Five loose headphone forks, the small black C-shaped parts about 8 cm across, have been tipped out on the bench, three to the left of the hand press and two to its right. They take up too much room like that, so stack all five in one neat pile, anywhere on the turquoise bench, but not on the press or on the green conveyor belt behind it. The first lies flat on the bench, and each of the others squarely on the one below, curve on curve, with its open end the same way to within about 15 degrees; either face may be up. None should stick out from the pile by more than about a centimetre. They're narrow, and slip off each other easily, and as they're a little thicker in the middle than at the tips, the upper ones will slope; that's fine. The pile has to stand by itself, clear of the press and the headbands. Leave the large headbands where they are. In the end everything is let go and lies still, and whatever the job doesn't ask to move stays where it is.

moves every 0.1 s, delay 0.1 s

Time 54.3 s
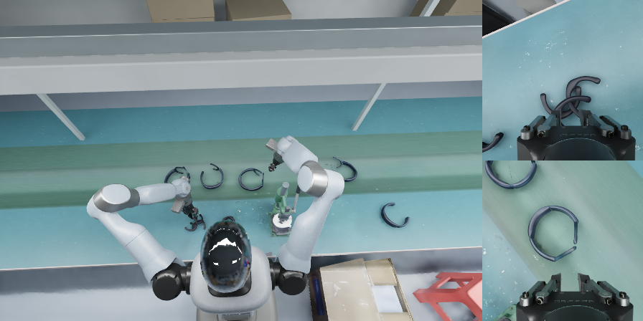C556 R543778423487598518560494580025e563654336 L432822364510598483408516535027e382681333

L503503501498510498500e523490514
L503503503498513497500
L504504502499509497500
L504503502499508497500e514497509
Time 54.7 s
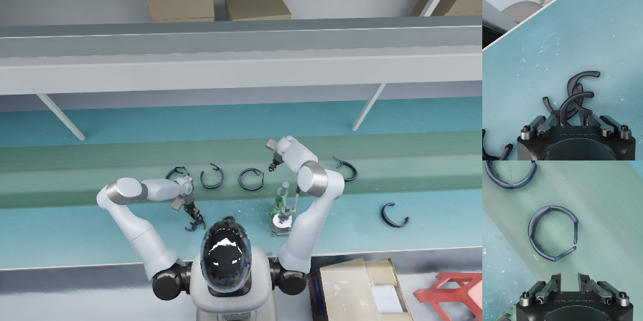C556 R543778423487598518560494580025e563654336 L433823364511597480414520548027e390678339

L506502501498510496500e519495511
L502503503499511497500
L500502502500506498500
L503502501499507497500e518495509
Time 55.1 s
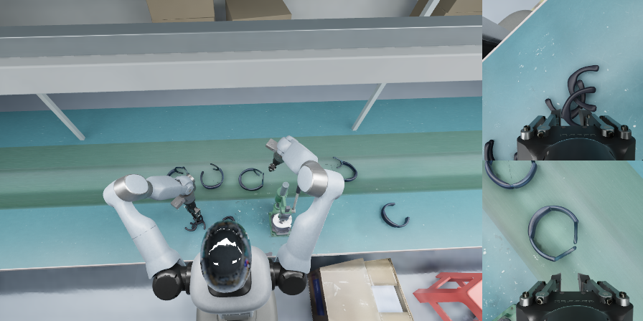C556 R543778423487598518560494580025e563654336 L435824364513596476422525557027e395678341

L505502502499511495500e524494512
L501502503499511497500
L499501503500504499500
Le507498502
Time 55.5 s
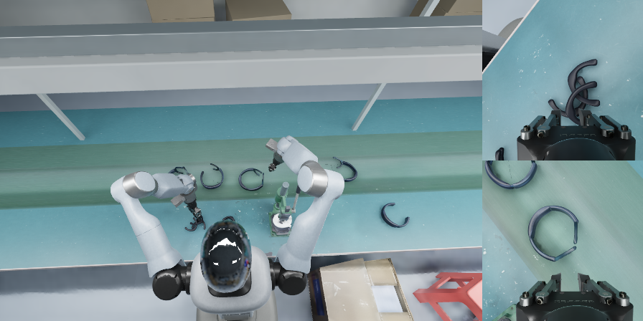C556 R543778423487598518560494580025e563654336 L437825364515595473431530566027e400677344

Le506497502
hold
hold
hold
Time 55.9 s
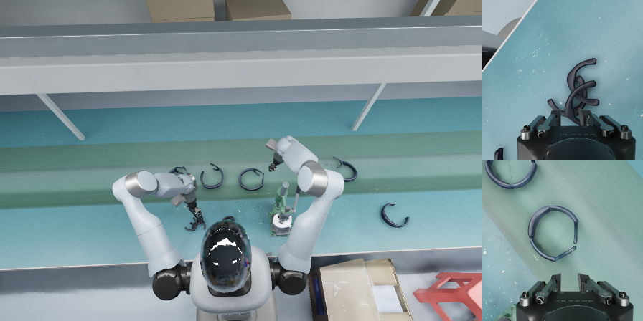C556 R543778423487598518560494580025e563654336 L437825364515595473431529566027e402677345

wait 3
L500505498
L501509496
L501511494e518500509
L501510495e522498510
L499507496
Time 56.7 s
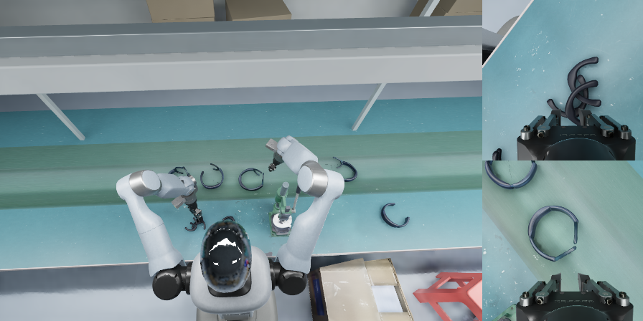C556 R543778423487598518560494580025e563654336 L437828364515595473431529566027e404677346

L499506497
L501506498
L501506498e508502505
L501506498e509502505
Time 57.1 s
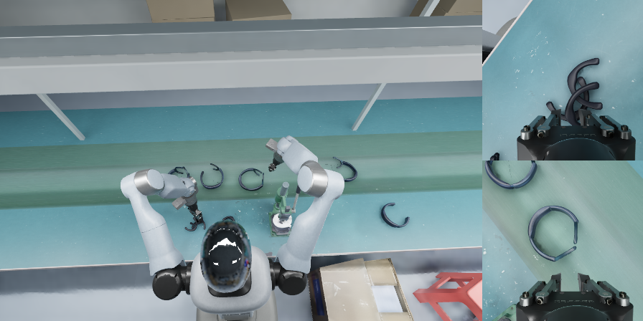C556 R543778423487598518560494580025e563654336 L437830363515595473431529566027e407678348

L499505498
L499503498500501500473
L500502500500501500473
L500501500500500500482
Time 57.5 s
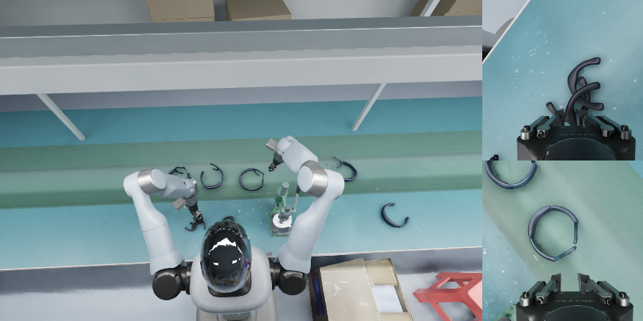C556 R543778423487598518560494580025e563654336 L437831362515595473432530567016e409678349

L500501499500500500486
L500501499500500500486
L500501500500500500486
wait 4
L500491499
L500481499
L503471501501494502490
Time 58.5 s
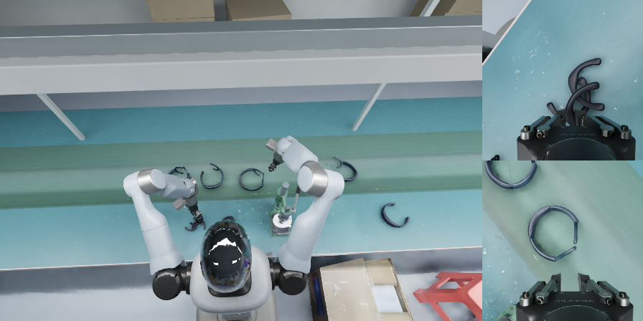C556 R543778423487598518560494580025e563654336 L438828362515595473432530567015e410675347

L506468502501488504490
L511479502502485504490
L515491503503484505490
L517498500502483504490e516491499
